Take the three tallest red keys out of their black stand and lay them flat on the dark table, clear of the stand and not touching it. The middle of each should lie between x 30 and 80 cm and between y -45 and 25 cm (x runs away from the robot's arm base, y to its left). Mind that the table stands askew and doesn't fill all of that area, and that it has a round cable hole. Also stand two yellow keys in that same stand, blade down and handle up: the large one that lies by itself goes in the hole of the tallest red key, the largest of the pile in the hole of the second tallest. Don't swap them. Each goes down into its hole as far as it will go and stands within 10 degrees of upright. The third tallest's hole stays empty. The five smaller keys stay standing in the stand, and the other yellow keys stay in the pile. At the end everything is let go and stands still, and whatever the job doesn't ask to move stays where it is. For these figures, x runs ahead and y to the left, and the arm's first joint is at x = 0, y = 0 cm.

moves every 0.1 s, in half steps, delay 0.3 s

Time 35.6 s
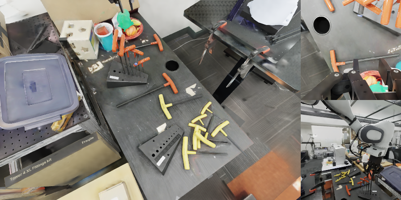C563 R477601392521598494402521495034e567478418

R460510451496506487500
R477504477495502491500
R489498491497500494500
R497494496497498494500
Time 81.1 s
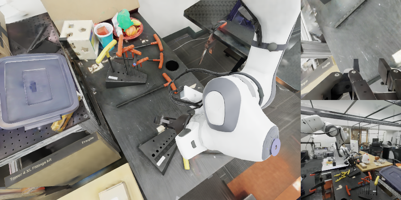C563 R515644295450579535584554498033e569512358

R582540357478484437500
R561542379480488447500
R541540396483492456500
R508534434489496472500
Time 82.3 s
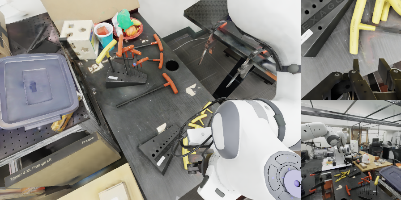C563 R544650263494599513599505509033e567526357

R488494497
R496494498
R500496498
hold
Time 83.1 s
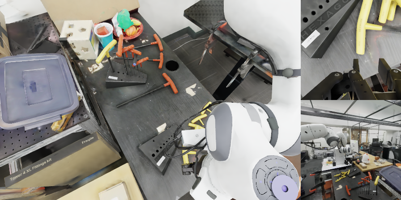C563 R540651262494599514600505507033e568529356

R498498504
R498498504
R498498504
R498498504
R495522505
R493546509
R493580511
R493608507
R492614499
R491610493
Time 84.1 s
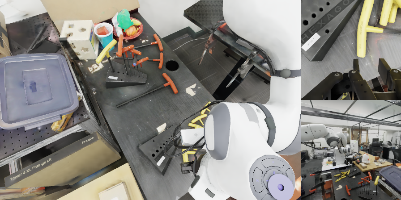C563 R539653264494599515600505507033e568530356

R490588487494496501500
R488568482494496503500
R488548480494496503500
R488534482495496505500
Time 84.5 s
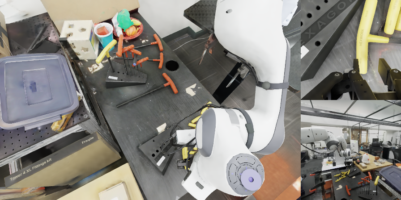C563 R540667268496599516600503506033e569539355

R488524482495496505500e520520484
R490518483495496505500e518514486
R494512483496496503500
R498508486496496503500
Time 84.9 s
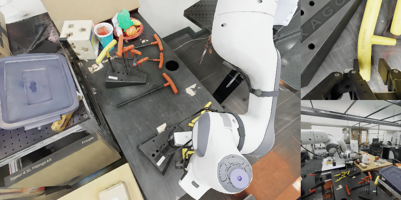C563 R539674268496599516600503506033e571545354

R497508488
R497508490
R499506492
R501504494
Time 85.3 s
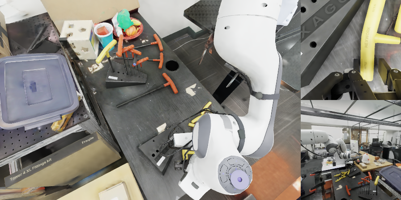C563 R538674267494599515600505506033e572545353

R500504496
R502504498
hold
hold
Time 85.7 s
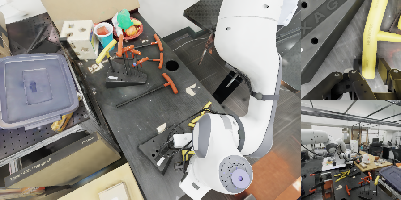C563 R538675266493599514600506508033e573546353

hold
hold
hold
hold
R500498498500500500466
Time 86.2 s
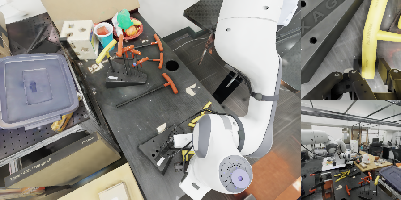C563 R538675266493599514600506508033e573546353

R500498498500500500466
R500498500500500500470
R500500500500500498479
R500498500500500498481
R500496500500500498481
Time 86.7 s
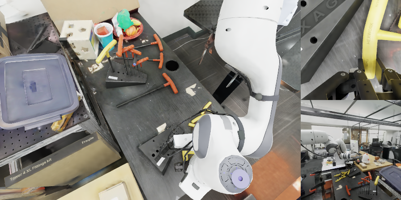C563 R538675266493599513600506508020e573546353

R500488496500500500481e505486493
R501480494e505482491
R499460492
R497442492
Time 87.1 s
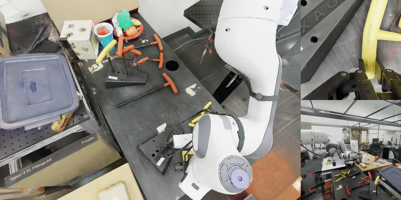C563 R538675265494599513600505508019e573546353

R497416496
R497400506
R502400514
R505406525508500499490
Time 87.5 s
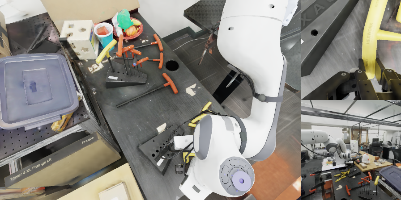C563 R538672263494599512600505507019e573544352

R508432533508502499490
R510456533508502497490
R512474534506504497490
R514482532506504497490
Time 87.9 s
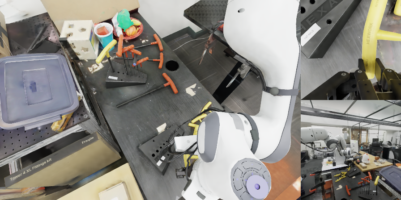C563 R536661260493599510599506508019e572537352

R513484528506504499490
R511480524506504499490
R510480519
R510486517
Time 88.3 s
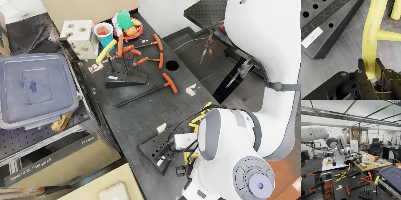C563 R537659261493599511599506508019e571533353

R511496511
R509504507
R506508503
R500506500
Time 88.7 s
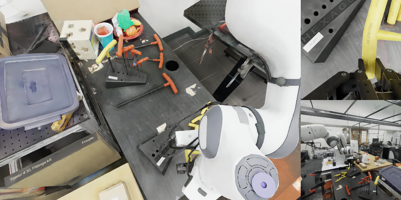C563 R537656263494599513600505507019e570531354

R496504498
R495502495
R495502495
R495502495
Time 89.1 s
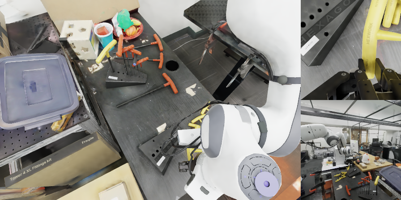C563 R539656265494599515600505507019e570530354

R495502495
R495502495
R495502495
R497502496
R497504496
R499504496
R499504496
R500504496
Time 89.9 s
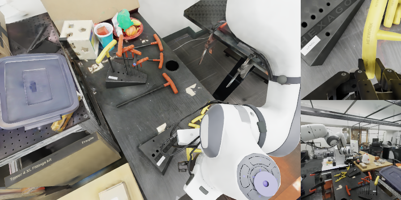C563 R538656264494599514600505507019e570530354

R500506496
R502506496
R502504496
hold
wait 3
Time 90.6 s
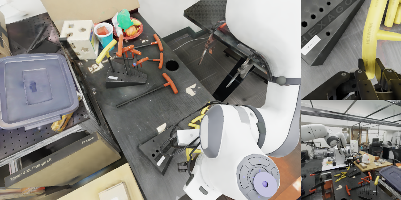C563 R538656264494599514600505507019e570530354

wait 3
R476490517501500504490
R450478532505500509490
R403456565512500520490
R366436594517502526490
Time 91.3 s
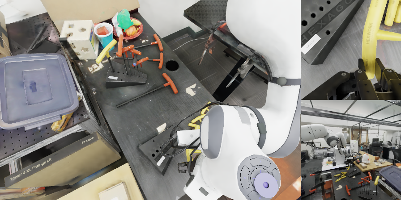C563 R538656264494599514600506507019e570530354

R345418616522504533490
R343410628526504535490
R349408635528504538490
R356410636529506540490
